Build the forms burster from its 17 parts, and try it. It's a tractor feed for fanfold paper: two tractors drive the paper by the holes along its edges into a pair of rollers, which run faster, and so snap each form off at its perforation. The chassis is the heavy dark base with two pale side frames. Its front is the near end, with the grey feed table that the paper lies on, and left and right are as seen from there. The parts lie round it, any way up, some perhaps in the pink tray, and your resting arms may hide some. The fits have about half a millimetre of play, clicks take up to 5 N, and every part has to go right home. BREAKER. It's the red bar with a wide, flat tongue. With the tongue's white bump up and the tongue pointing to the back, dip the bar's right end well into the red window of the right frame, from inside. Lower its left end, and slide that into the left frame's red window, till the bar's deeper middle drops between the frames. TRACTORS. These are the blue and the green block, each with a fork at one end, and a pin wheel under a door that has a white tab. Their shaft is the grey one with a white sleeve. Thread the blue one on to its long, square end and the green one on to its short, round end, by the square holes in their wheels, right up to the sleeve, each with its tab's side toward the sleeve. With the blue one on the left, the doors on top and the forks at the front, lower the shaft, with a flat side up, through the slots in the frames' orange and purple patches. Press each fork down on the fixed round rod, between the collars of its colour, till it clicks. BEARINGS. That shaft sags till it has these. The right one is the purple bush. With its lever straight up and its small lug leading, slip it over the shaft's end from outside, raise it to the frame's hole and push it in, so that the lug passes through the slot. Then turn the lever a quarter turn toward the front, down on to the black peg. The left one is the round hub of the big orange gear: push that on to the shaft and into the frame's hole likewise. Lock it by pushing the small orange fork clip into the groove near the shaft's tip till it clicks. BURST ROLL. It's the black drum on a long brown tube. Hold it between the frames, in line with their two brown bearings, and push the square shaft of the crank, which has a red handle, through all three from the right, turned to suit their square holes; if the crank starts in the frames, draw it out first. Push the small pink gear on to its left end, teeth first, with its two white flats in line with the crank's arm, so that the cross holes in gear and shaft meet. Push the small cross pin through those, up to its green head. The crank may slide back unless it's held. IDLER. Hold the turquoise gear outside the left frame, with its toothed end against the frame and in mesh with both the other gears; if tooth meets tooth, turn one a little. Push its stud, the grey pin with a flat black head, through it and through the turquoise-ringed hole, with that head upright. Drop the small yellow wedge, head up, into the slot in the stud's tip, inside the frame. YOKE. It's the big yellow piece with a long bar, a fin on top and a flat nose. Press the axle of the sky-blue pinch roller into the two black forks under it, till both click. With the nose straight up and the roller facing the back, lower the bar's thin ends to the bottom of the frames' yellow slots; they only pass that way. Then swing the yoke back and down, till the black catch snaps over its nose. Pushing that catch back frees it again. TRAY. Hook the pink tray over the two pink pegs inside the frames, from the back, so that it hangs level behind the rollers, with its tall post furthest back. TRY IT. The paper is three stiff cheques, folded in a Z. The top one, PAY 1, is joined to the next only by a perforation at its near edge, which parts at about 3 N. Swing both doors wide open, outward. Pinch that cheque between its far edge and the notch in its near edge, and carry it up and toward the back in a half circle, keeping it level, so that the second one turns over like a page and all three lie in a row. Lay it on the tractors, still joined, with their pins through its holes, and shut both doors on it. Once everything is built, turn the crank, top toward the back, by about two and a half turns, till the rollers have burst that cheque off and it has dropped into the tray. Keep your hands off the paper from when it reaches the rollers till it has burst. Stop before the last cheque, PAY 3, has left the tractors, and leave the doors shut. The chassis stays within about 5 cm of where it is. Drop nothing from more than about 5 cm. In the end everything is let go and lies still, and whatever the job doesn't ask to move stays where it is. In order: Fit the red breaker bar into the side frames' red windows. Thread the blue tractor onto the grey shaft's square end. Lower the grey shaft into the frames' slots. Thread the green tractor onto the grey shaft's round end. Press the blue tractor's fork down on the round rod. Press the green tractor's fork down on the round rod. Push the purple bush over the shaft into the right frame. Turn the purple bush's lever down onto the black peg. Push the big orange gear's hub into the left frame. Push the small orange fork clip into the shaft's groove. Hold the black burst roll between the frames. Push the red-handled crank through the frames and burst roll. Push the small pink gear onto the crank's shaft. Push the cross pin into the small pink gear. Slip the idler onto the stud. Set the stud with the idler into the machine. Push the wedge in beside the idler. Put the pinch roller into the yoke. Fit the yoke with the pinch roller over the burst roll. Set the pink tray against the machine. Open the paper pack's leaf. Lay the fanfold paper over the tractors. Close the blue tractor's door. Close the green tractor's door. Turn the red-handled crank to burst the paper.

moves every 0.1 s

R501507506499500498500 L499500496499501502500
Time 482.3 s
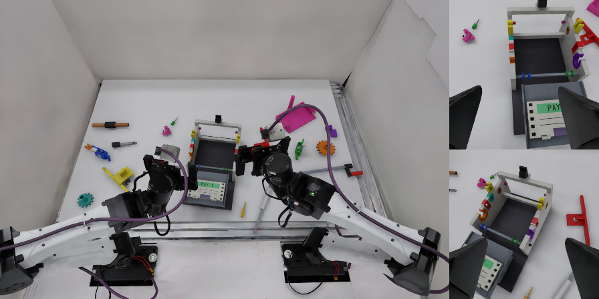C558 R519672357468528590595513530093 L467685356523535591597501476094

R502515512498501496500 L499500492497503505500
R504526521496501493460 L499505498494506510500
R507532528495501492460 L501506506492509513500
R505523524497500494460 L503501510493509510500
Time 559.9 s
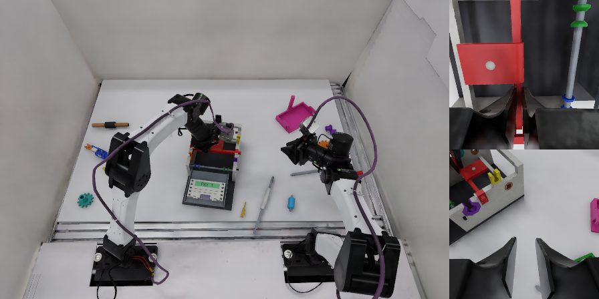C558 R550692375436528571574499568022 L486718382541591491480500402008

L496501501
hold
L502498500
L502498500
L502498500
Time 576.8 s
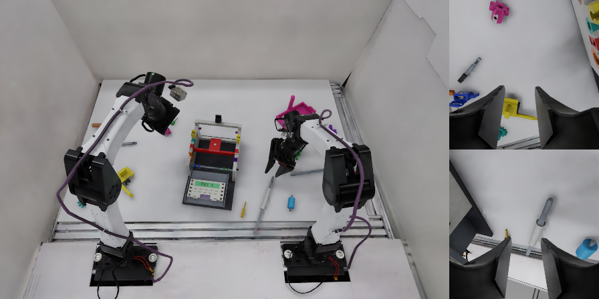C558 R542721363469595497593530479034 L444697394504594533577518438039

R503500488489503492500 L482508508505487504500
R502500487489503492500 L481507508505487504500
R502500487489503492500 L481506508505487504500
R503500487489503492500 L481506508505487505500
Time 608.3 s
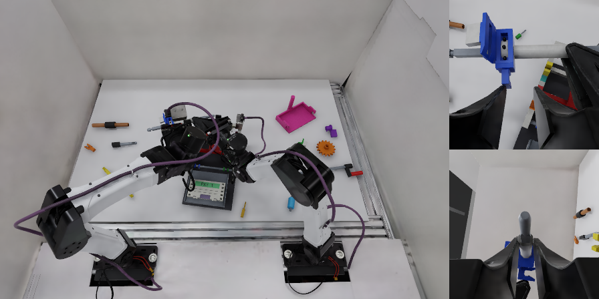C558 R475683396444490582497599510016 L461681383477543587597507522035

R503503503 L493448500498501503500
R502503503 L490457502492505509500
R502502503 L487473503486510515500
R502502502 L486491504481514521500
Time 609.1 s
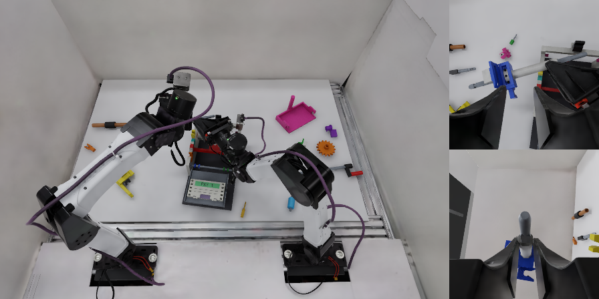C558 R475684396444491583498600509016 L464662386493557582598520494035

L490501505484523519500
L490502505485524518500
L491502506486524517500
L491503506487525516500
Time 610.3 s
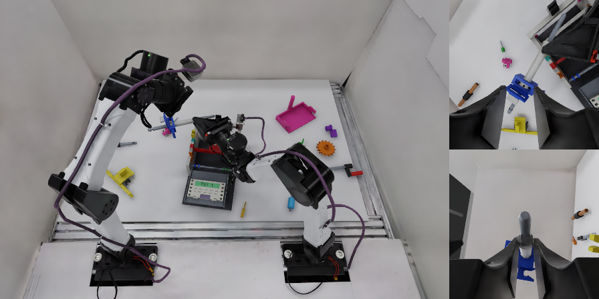C558 R475684396444491583498600509016 L465657391530576557560532427035

L495501503498531505500
L496505501498531503500
L496506500498531502500
L497515501496531501500
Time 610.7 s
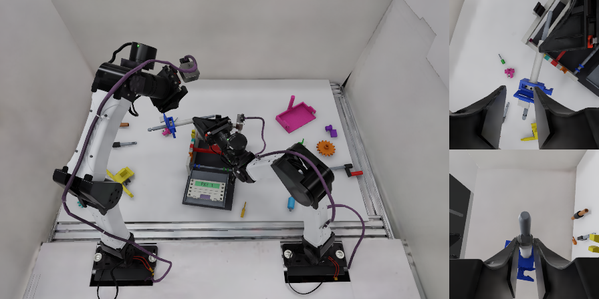C558 R475684396444491583498600509016 L465656392544577547538531413035

L498524501494530501500
L498537498490522503500
L498542496488515504500
L497539494488508505500
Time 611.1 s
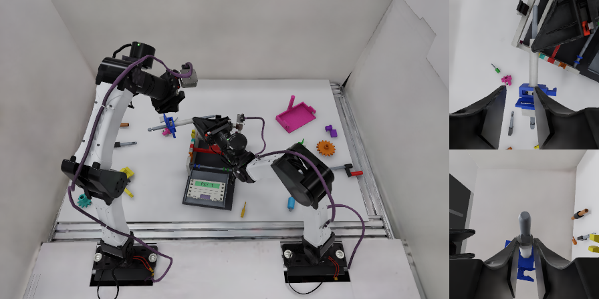C558 R475684396444491583498600509016 L465664392551580533521526406035

L495536495489504505500
L496534497490503504500
L497531498491502504500
L498528499493502503500
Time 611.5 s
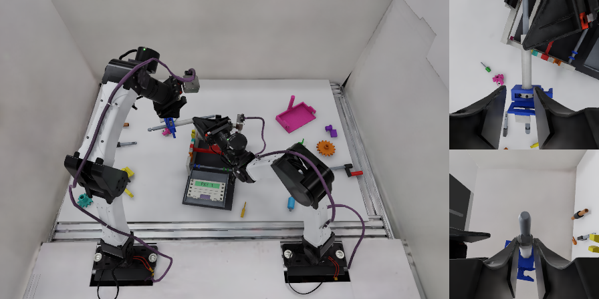C558 R475684396444491583498600509016 L465670391549583526519519404035

L499525500495502503500
L500523500496502502500
L500519502497501502500
L500517503
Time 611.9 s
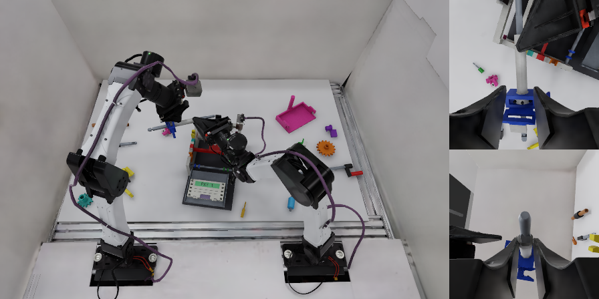C558 R475684396444491583498600509016 L466675391548585523517516403035

L499515503
L498514502
L497510501
L496508501
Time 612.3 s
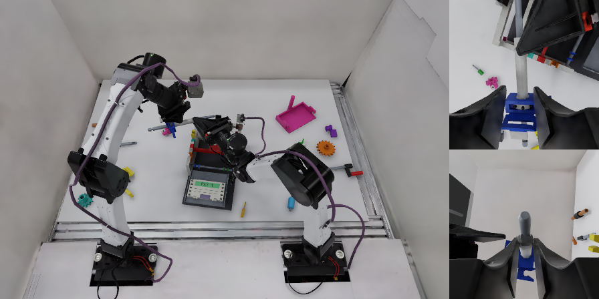C558 R475684396444491583498600509016 L467676391549585522517516403035

L496508500
L495508500
L495506500
L496502501
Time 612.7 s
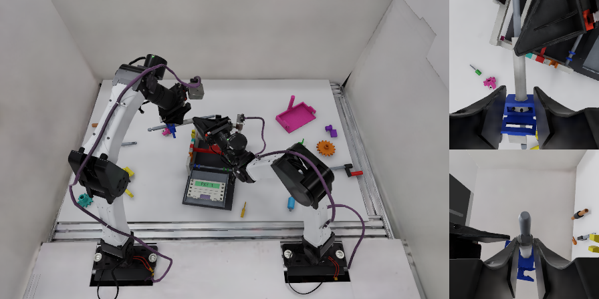C558 R475684396444491583498600509016 L467678391548585521517514402035

L496501501
L496500501
L497500500
L498499500
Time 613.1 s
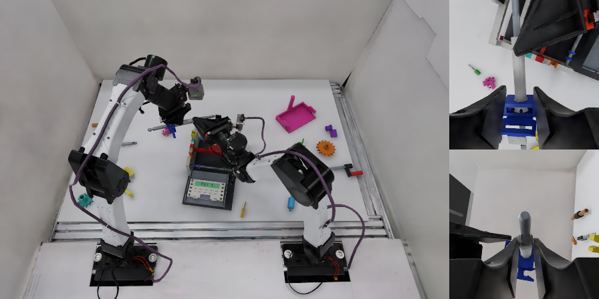C558 R475684396444491583498600509016 L467679391548585520517514402035

L498499500
L498498500
L499498500
L499498500
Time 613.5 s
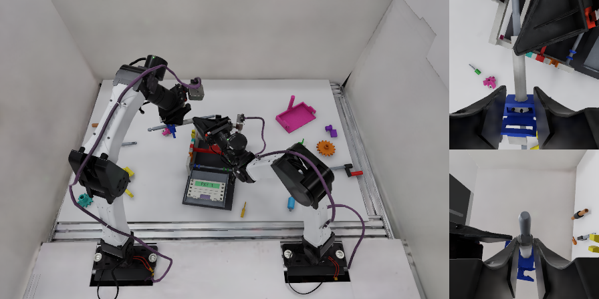C558 R475684396444491583498600509016 L467679391547586521516514402035

L499498500
L499497500
L500497500
L500498500
L500498500
L500498500
L500498500
L500498500
L500498500
L500498500
L501501500500498500500
L502504501500496499500
L503507501500496499500
L505510501500496499500
L507510503
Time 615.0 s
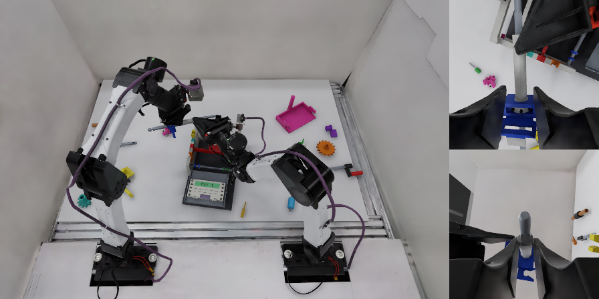C558 R475684396444491583498600509016 L466680391547585522519515403035

L507511504
L509511504
L510511503
L510509501
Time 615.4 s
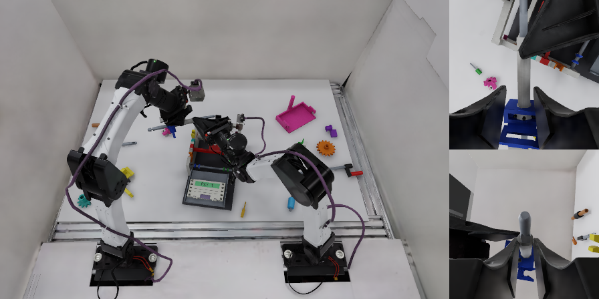C558 R475684396444491583498600509016 L467682393547585524521516403035

L510509501
L510511500
L509511500
L508510499
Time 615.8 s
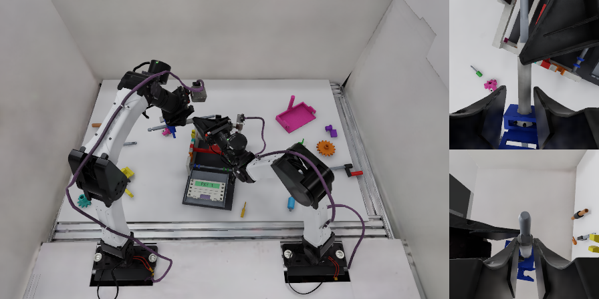C558 R475684396444491583498600509016 L468683394547585525521517404035

L507508499
L506507498
L506507498
L506507497
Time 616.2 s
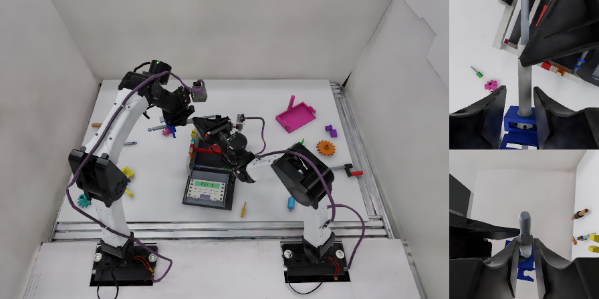C558 R475684396444491583498600509016 L469684394547585525521517404035

L505506498
L503505499
L501504500
L500504501
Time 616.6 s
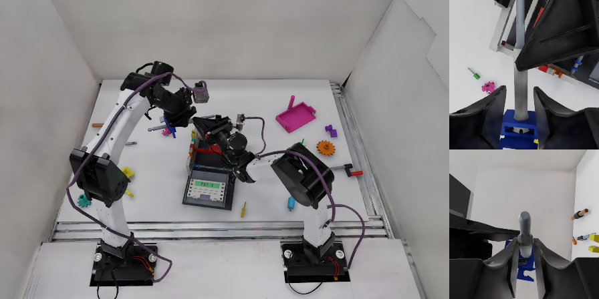C558 R475684396444491583498600509016 L470684393547585524521516403035

L500503500
L500502501
hold
L500502500
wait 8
L500501501499500500465
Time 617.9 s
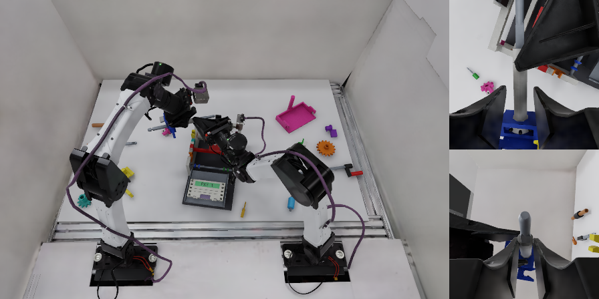C558 R475684396444491583498600509016 L470685393547585524521515403029

L500501501499500500465
L500501501500500500479
L499500502500500501486
L499500502500500501486
L499500502500500501486
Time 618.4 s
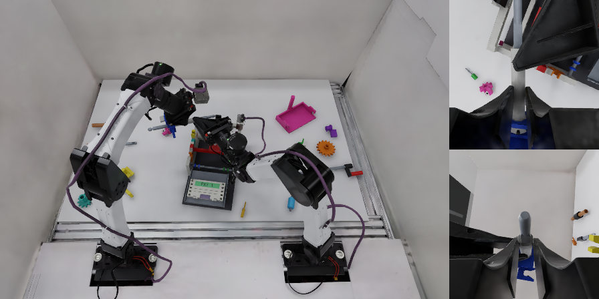C558 R475684396445492583499600509016 L470685393547585523521514403016

L499500502
hold
hold
hold
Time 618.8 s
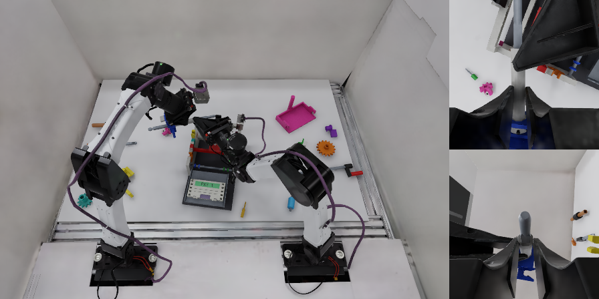C558 R475684396445492583499600509016 L470685393547585522521514403016

hold
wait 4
R500499499500499500517
R500499499500499500517
R500499499500499500516
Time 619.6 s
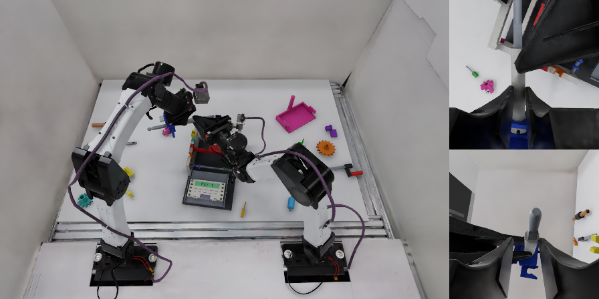C558 R475683396445491583498599510030 L469686393545586523521515403016

R500502500 L502497499
R499502500 L502496499
R499502500 L502496499
R499502500 L502496499
R500502500 L502496499
R500502500 L502496499
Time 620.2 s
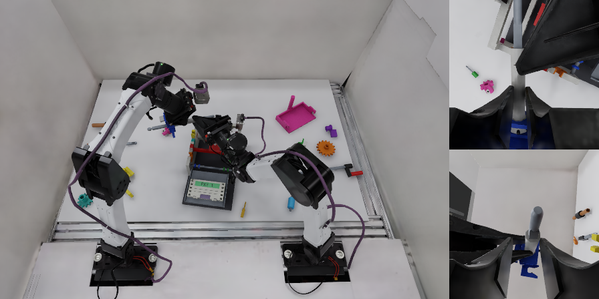C558 R475683396444491582498599510031 L469686394545586523521515403016

R504503495 L502496499
R509504489 L502497498
R513506484 L502497498
R516505481 L502497498
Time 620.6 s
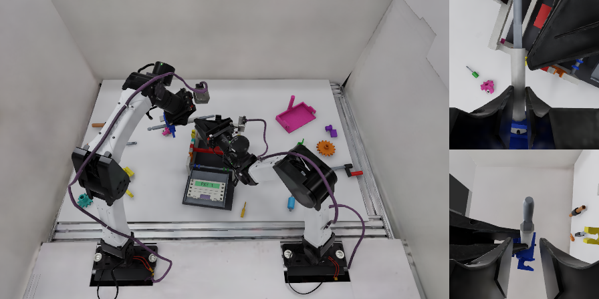C558 R477685393444493582500600508031 L469686394546586523521515403016

R518501480 L502497498
R518499478 L501498499
R515482481502502502500 L500498499
R511465486502502502500 L500498499
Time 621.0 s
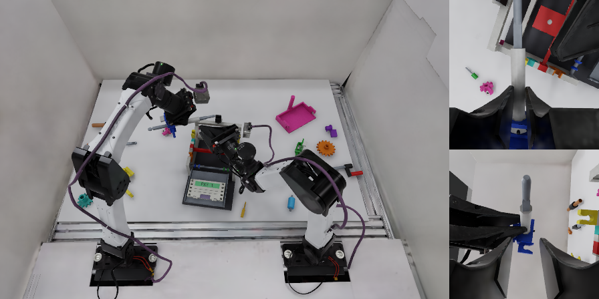C558 R481684387443492582499600509031 L470686393546586523521514403016

R515460497503506497507 L500498499
R522469505502510490507
R529496515501515482505
R532518521500518476500
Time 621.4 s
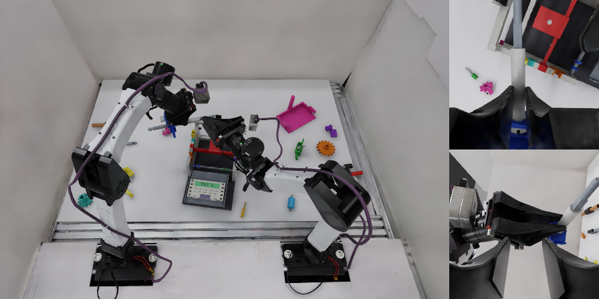C558 R485670384446488583502599515038 L470686393546586522521514403016

R538533526500521473500
R543539526500522471500
R546541522500521471500
R549543519499521470500
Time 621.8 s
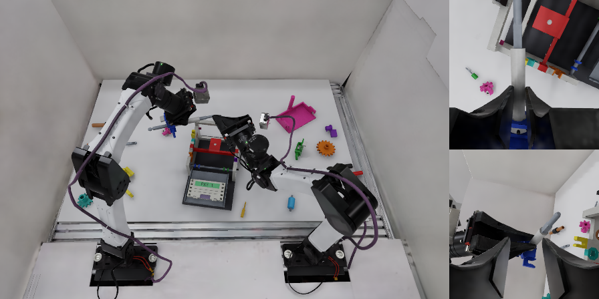C558 R495675390458496591525596515038 L470686393547586523521514403016

R550543516499520470500
R551543514499520470500
R552543512498519470500
R553543511497519469500
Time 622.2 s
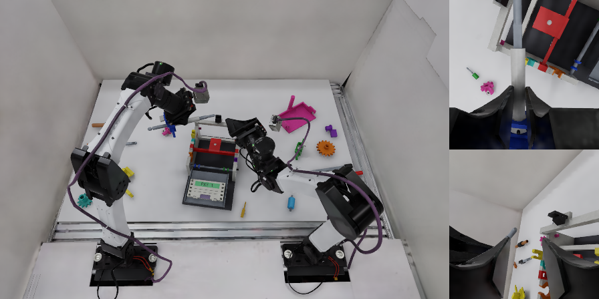C558 R508684393472504596549587511038 L470685393547585523521515403016

R554542508497519469500
R555542506496518469500
R543534504496514476500
R544533502495514476500
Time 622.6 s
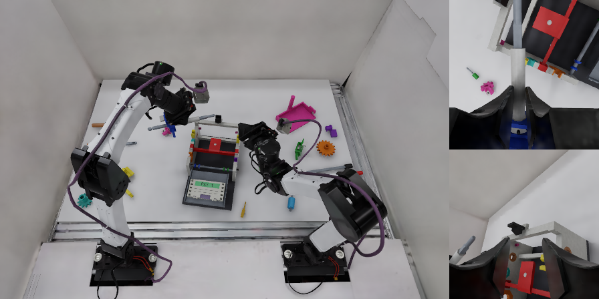C558 R519691394485509598568574503038 L470685393547585523521515403016

R546533500495514475500
R540530499495513479500
R545532498494514477500
R547533496494514475500
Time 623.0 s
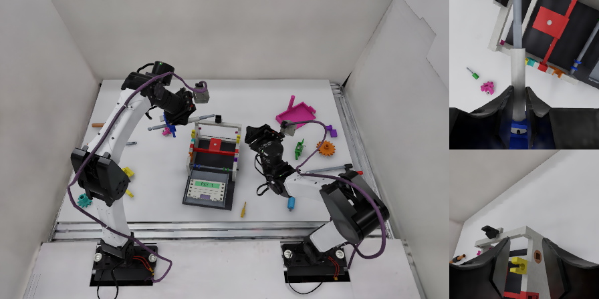C558 R528696394495512599579561496038 L470685393547585523521515403016

R542529496494512479500
R545530494493513477500
R547529493492513475500
R541526493493512479500
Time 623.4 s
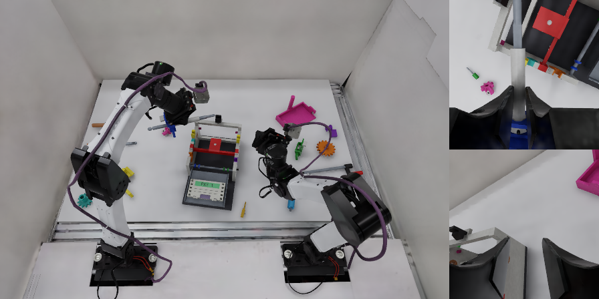C558 R537701393505515599588547488038 L470685393547585523521515403016

R546529490491513477500
R548531488491513475500
R542528489491511479500
R545528487490512477500
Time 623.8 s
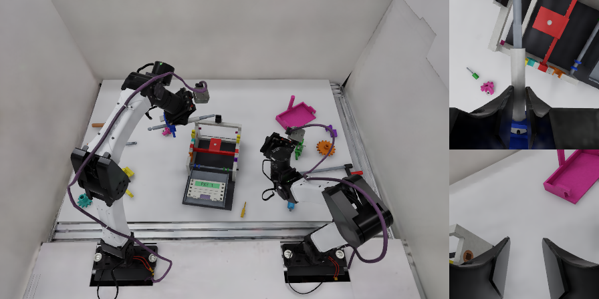C558 R546706390515518597593531480038 L470685393547585523521515403016

R547526485490512476500
R553530480488514473500
R558533477486515471500
R555531477486514471500
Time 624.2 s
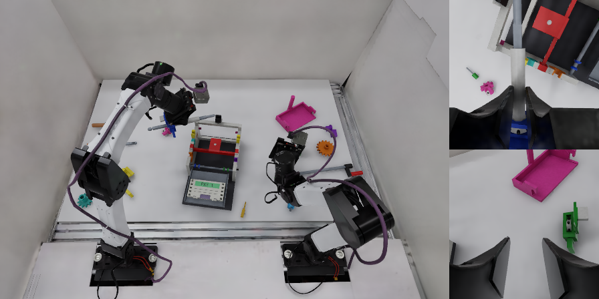C558 R557711386527521594595510471038 L470685393547585523521515403016

R550528477487513474500
R544525479488511477500
R533525486491509483500
R525525492494507488500
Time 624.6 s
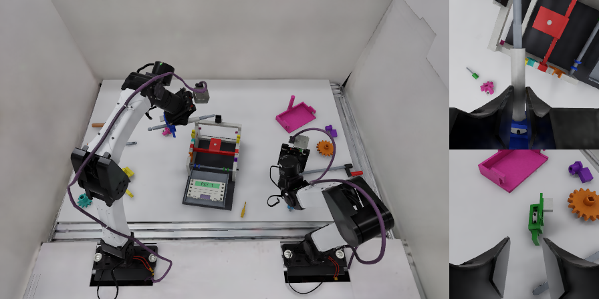C558 R565715382536523590593492465038 L470685393547585523521515403016

R519526496496506492500
R517522496497506494500
R515515498499506496500
R514513498500505497500
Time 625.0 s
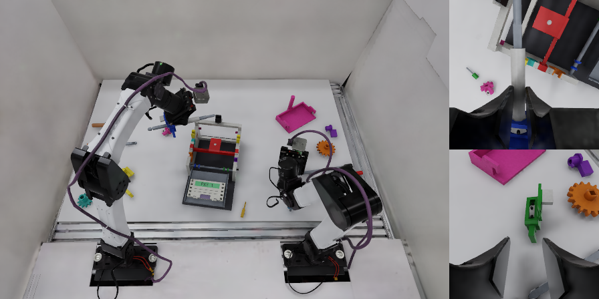C558 R567721383537524589593487465038 L470685393547585523521515403016

R514514497499505497500
R514516496498505496500
R513515496498504496500
R512513495498504496500
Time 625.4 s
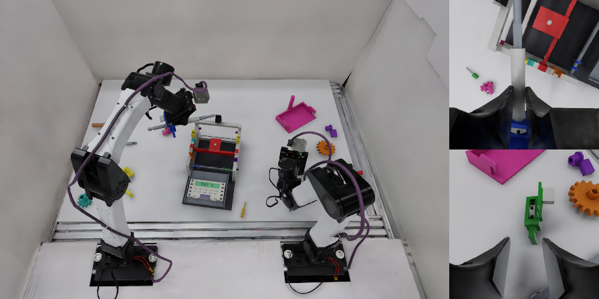C558 R568723384538523589592488464038 L470685393547585523521515403016

R512510494498504497500
R512508493497504497500
R512508493497504497500
R512509493496504497500
